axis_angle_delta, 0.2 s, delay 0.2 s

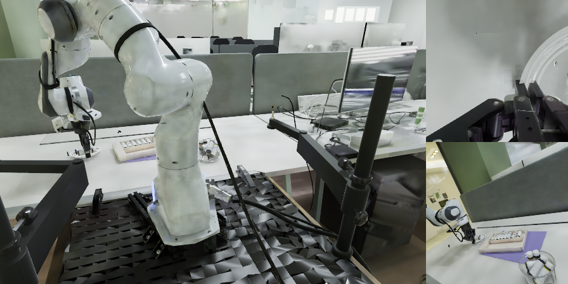R 571 300 23, 1 -2 -100, 97 23 1, 3. Camera -618 106 525, 88 -29 -38, -31 -95 0

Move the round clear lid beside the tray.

position: -0.3 0.4 -0.5; rotation: 0.85 0.36 0.39 1.0; gripper: 0.0
